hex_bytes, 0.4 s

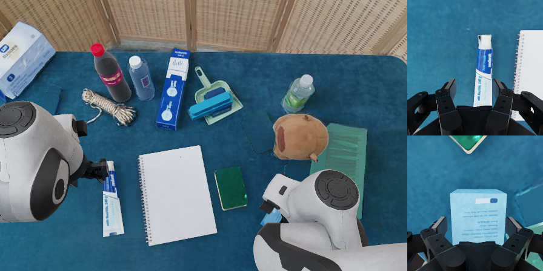R 218 807 124, 0 100 0, 58 0 82, 85. L -275 723 208, 0 100 1, 98 0 18, 55. Camera 855, 1 91 41, 100 -1 0

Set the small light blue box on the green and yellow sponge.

7FE80385D804804810787800800800800800800590
